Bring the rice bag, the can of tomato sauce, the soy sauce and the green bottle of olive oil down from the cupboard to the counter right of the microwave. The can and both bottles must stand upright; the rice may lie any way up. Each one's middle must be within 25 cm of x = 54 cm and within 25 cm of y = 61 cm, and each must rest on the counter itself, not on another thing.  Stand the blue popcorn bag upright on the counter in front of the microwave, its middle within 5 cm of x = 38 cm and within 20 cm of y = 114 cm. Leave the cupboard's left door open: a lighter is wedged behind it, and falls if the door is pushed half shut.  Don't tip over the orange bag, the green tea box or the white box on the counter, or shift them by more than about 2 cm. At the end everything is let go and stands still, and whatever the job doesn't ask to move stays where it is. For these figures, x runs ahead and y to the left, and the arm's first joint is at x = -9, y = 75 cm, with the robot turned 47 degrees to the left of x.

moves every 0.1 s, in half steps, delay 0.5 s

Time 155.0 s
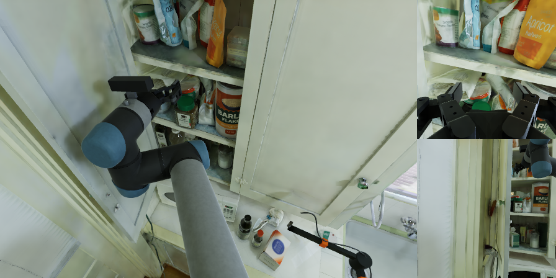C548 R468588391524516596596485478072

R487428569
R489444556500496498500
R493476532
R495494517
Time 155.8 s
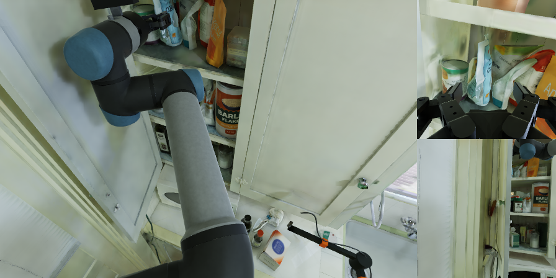C548 R463558414519514597597483483072

R499504504
R498504502
hold
hold
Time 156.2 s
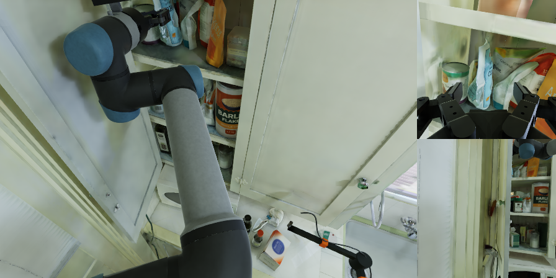C548 R463558415519514597597483483072

hold
R501498506
R502494524
R504490548500504500500
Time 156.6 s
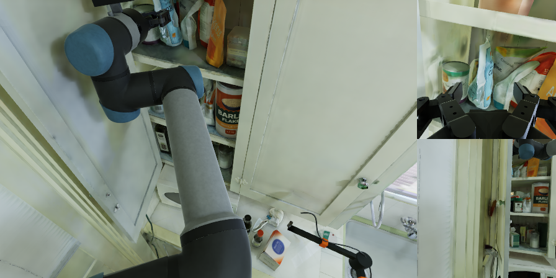C548 R462558416519514597597483483072

R507488568500508500500
R511490579500510500500
R516494587500510500500
R518498586500510500500
R521502580500510500500
R519510570500508500500
R519514556500508500500
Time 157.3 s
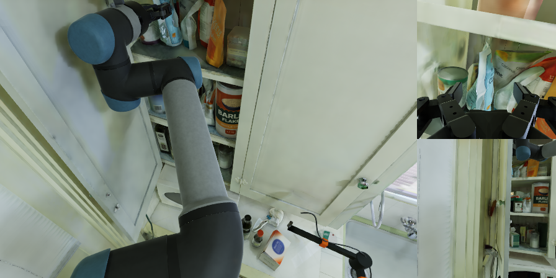C548 R463556426522514596596483480072

R517514540500506500500
R512508524
R508506511
R503502504
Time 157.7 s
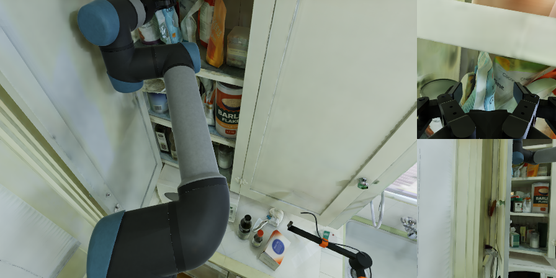C548 R466556441528514595595483475072

hold
hold
hold
hold
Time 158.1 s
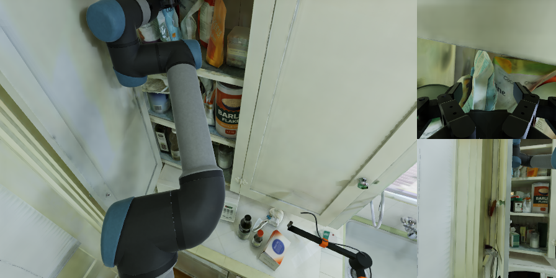C548 R468557447530513594595483472072

R502500500500502500460
R502500500500502500460
R502500500500500500460
R500500500500500500460
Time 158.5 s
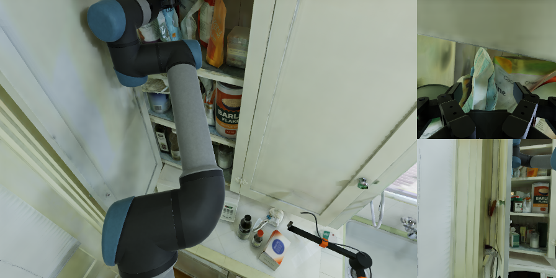C548 R468558447530514594594483472072

R500498500500500500460
R500496498500500500469
R498500500500500500478
R498500500500500500479
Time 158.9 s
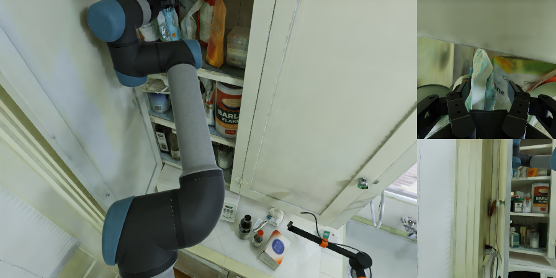C548 R469558447531514594594483472042

R500500500500500500479
R500500500498500500479
R501494496
R503486491
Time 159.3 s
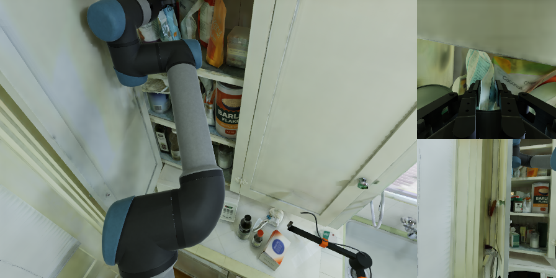C548 R469558447531514594594483472021

R503490493
R501492496
R502494498
R502494498
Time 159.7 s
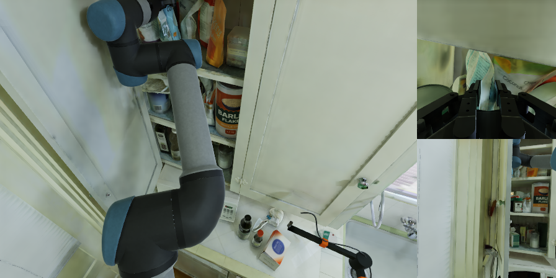C548 R469557447531514594594483472021

R502496498
R502496498
hold
R500496498
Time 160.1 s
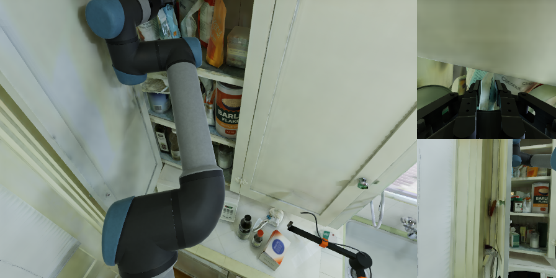C548 R469556446531515594594482472021

R500496498
hold
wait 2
R503498493
R508496474502502500490
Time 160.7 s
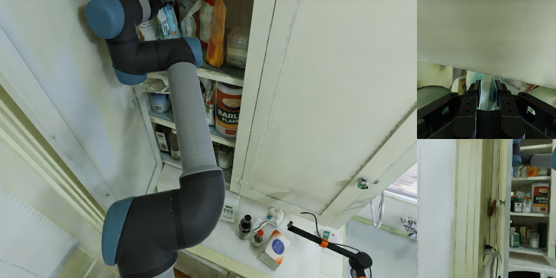C548 R469556446531514594594482472021

R514494449500506500490
R520494424500510500490
R524500411500510500490
R523506413502508500490
R516506437
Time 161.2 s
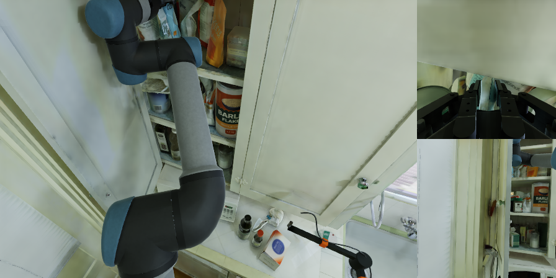C548 R469556445531514594594482472021

R505504471
R501500492
hold
hold
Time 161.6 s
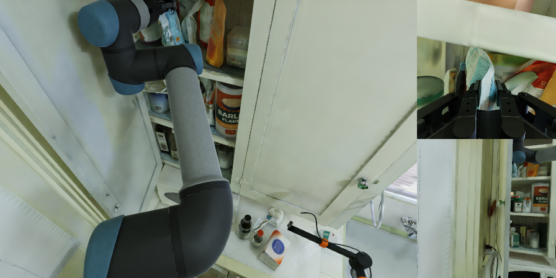C548 R473556432536514592593482467021

hold
R497500494
R493498479
R486496454500498500490
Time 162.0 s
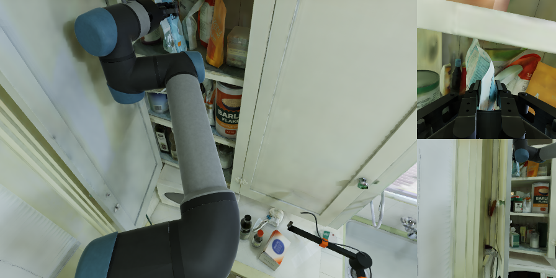C548 R475556426537514592592483465020

R482494426500494500490
R480494402500492500490
R479500384500490500490
R481508367500488500490
R483516353500488500490
R486526346500488500490
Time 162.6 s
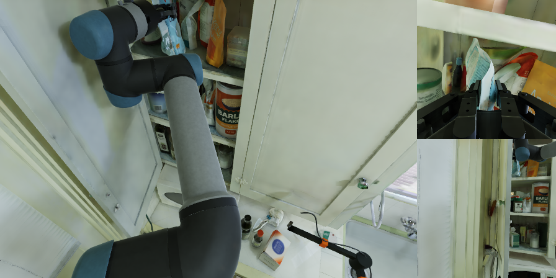C548 R473556419536514592593482466020

R489538346500488500490
R496548349500488500490
R500552358500488500490
R502552374500490500490
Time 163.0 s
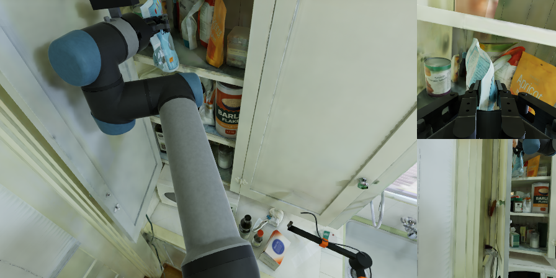C548 R470557400531514594594483472020

R502550396500492500490
R501542421
R500526451500496500490
R500512478
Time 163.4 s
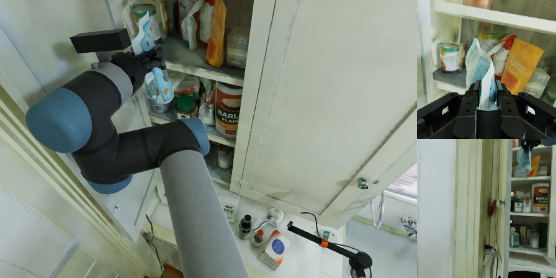C548 R469565368523514596596483480020

R499504496
hold
hold
hold
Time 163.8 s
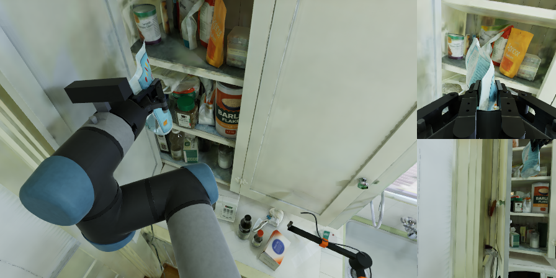C548 R469573353519514597597483483020

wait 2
R497508505
R493520517
R487540534
R480562552
R474584565500498500490
R472606575
